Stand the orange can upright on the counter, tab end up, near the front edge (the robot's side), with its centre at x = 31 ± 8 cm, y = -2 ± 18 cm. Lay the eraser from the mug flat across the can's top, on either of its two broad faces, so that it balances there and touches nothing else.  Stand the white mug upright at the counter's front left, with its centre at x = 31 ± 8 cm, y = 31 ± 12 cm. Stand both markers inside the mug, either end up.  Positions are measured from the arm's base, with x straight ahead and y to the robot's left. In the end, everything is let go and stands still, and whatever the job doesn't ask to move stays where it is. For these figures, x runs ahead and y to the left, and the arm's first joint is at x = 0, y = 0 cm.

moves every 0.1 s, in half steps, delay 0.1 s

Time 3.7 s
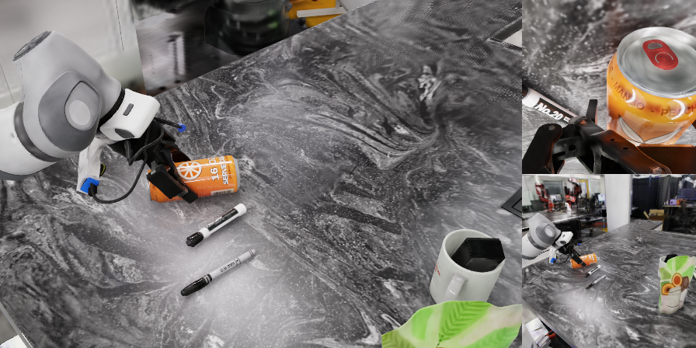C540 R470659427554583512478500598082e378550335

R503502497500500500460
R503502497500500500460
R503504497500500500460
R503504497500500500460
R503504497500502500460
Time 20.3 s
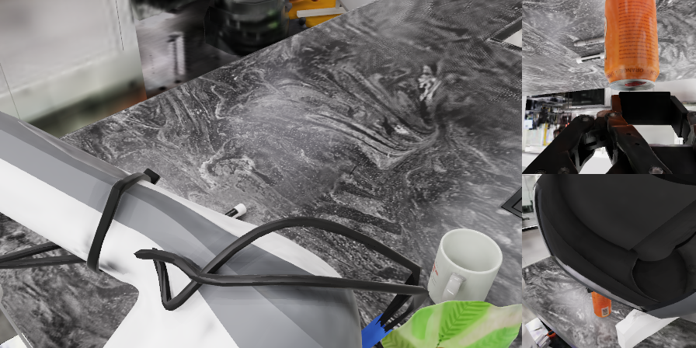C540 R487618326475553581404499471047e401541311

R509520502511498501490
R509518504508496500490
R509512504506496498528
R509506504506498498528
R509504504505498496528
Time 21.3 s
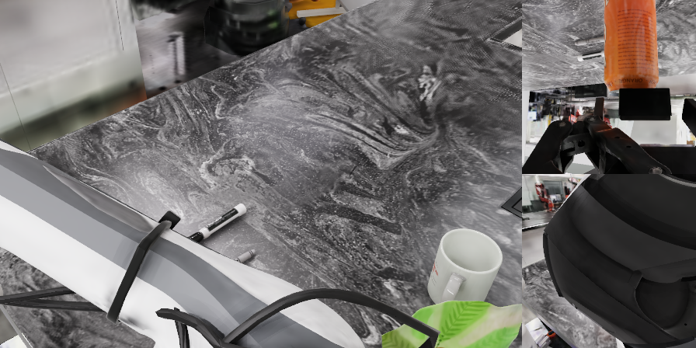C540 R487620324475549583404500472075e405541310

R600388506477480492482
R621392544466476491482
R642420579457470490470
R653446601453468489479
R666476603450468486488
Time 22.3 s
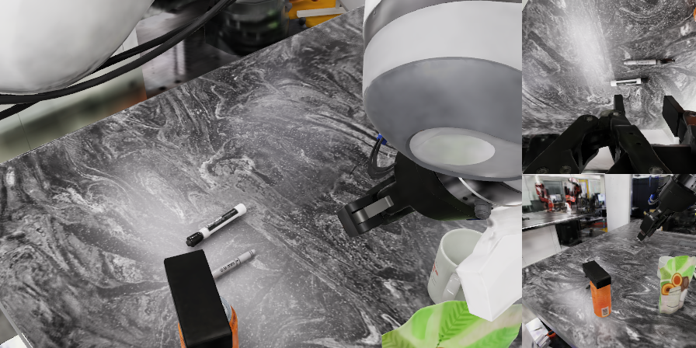C540 R529599349471584546417502444042e431542317

R678554594453472468500
R675564592455474467500
R671580592459474466500
R666590591461476468500
R654596586466478468500
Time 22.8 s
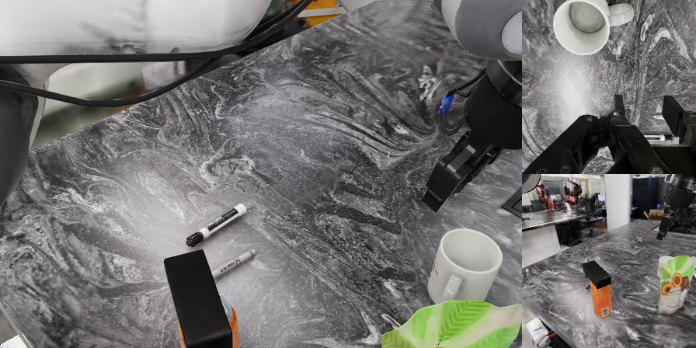C540 R556610366484597518429501429042e451550328

R645596581470480469500
R616586562478484475500
R588574545484488480500
R559544524490494486500
R539520512493496490500
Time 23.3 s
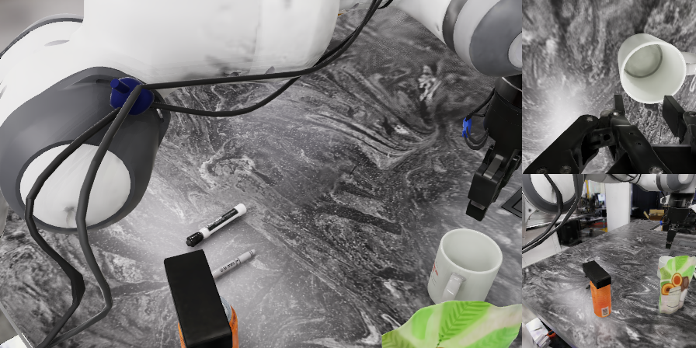C540 R575627378496600502438500422042e464561337

R526502505496498493500
R520498505496498495500
R518500505496498495500
R516504504
R514506504
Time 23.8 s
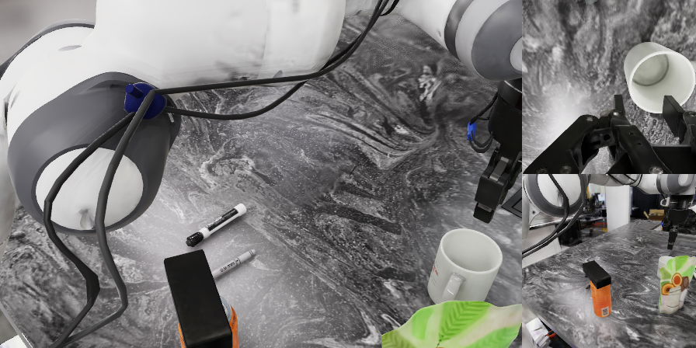C540 R577627379499600501438500421042e465562338

R512506507
R509506504
R507502502
hold
hold
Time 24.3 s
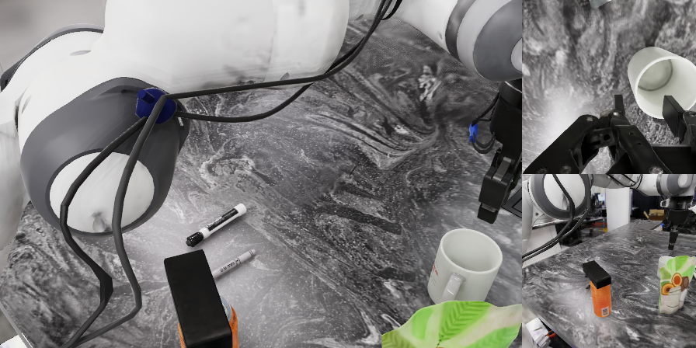C540 R579628380500600500439500420042e466564339

R498498499
R496498499
R496500499
R496500499
R496500499
R496500499
R496500499
R496500499
R496500499
R496500499
R496500499
R496500499
R496500499
R494520500
R492540500
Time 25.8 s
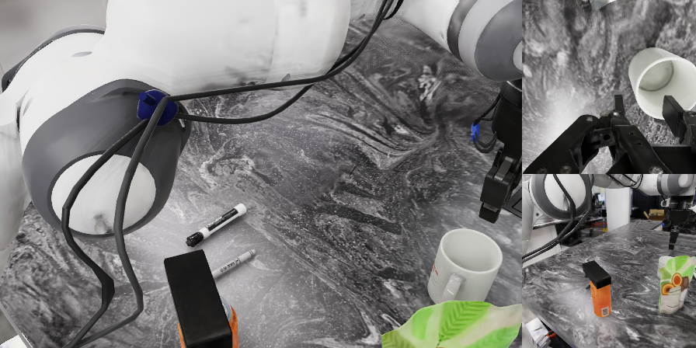C540 R579628380500600500439500421042e467564339

R492570500
R494590500
R494586500
R493574498
R498552499
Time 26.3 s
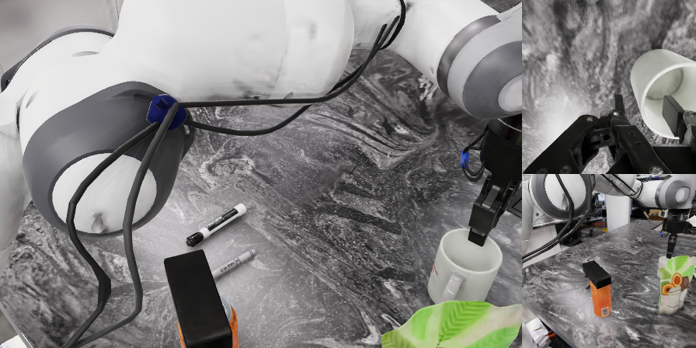C540 R578641380499600500439499421042e466564339

R499536498
R502518499501500498460
R502508499501500498460
R504502501501500498461
R504500501499500498471
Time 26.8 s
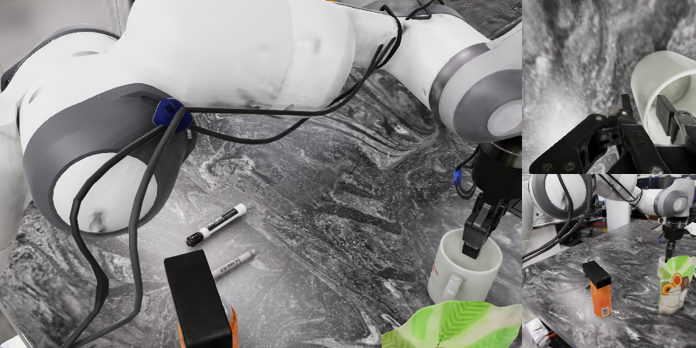C540 R578647380499600500439499421021e466564339

R504500501499500498480
R504500499499500498489
R502500499499500498493
R502500499499500498493
R502476499499500498493
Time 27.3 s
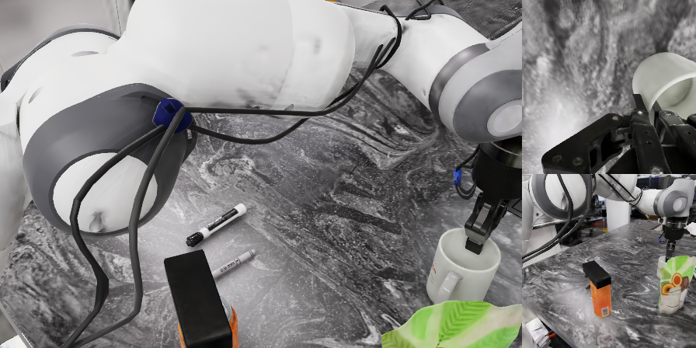C540 R578647380499600500439499421007e466564339

R502450499
R472426510499508498493
R441406519500514500493
R384416538499526502493
R335436548497534505493
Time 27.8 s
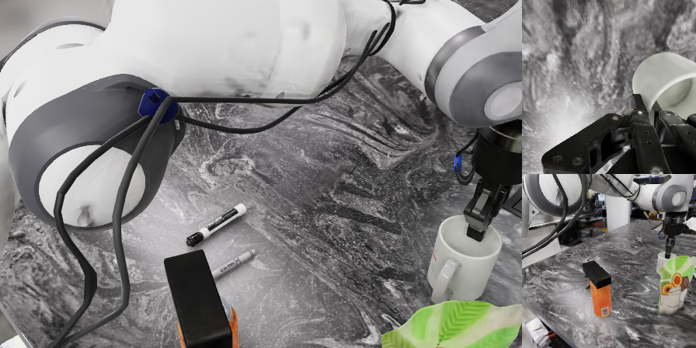C540 R576640382502600501435502424007e463561338

R301460554497538505493
R289476554497540503493
R289484549498542501493
R294488544499544498493
R302488542499544498493
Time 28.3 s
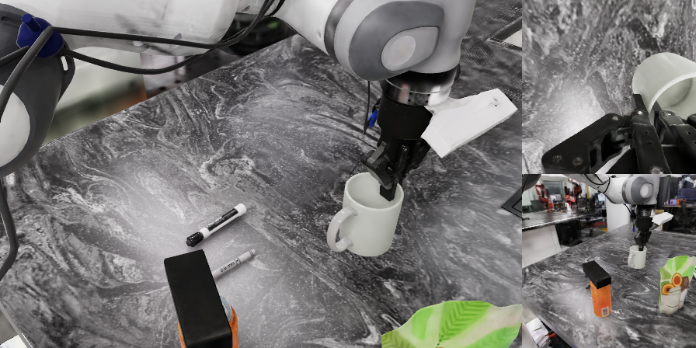C540 R544635396498600500419499441007e443548335

R306486540501544496493
R310484543501544496493
R315482546501544496493
R318482547501546496493
R321480551503546495493
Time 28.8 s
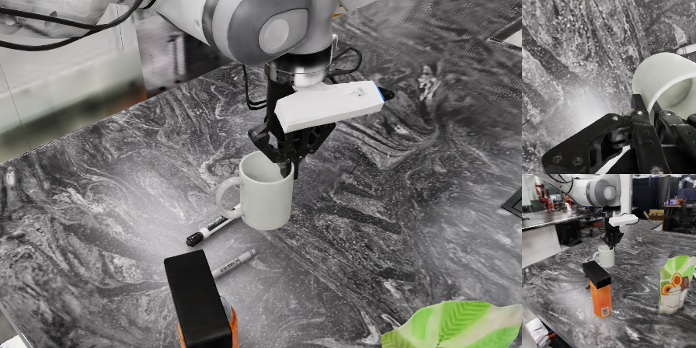C540 R507635407498600499406498465007e423541328

R322480554503546497493
R321480559506546498493
R321480563506546500493
R319482566506546500493
R331492564507544502493
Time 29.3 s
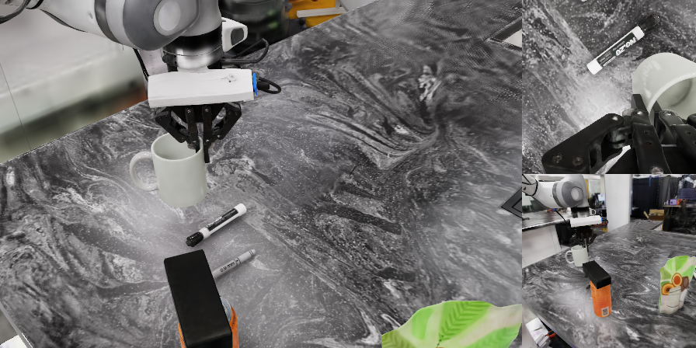C540 R473635417501600497400501492007e409540321

R341502563507542502493
R389520547507530504493
R431534535507522504493
R471536521506512507493
R491532517506508507493
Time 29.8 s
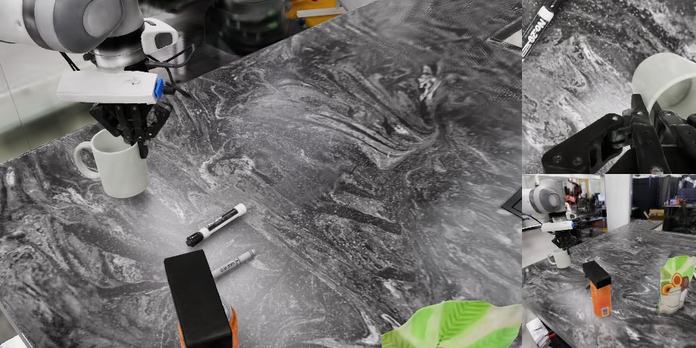C540 R449641424503600498401503511007e403541319

R495518520506506507493
R495508524506504507493
R493500525504504507493
R493496525504502507493
R493498525504502507493
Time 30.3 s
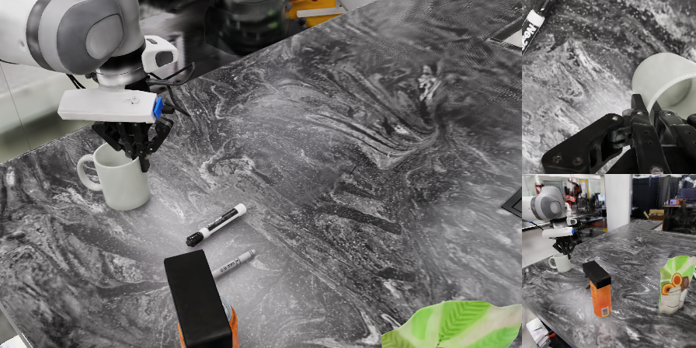C540 R449646424503600498401503513007e404541320

R493500525504502507493
R492500523504502507493
R492500523504502507493
R492500523504502507493
R492500521504502507493
R492500521502502508493
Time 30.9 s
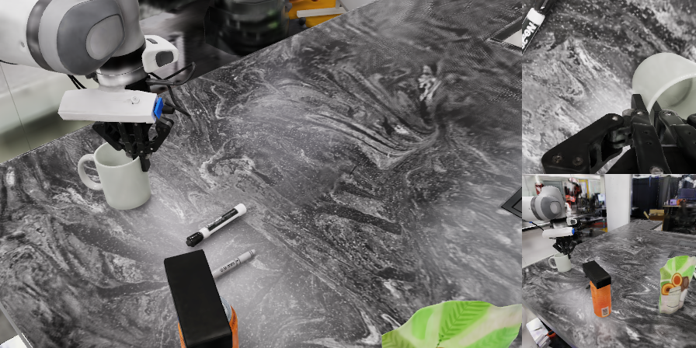C540 R449646424503600499401503513007e404541320

R491500519502502508493
R494498516
R496496514
R499496511
R498494509
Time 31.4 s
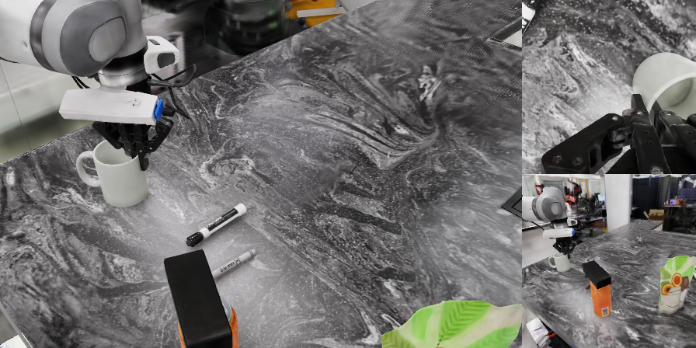C540 R448647426501600500401501514007e405541321

R499494504
R499494502
R499494498
R499494496
R499494496
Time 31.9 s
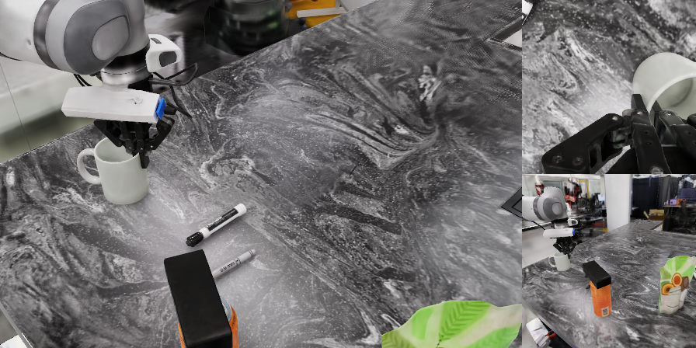C540 R448647427500600500401500514007e406541322

R499494496
R499494496
R499494496
R499494496
R501496496
R501496498
R501498498
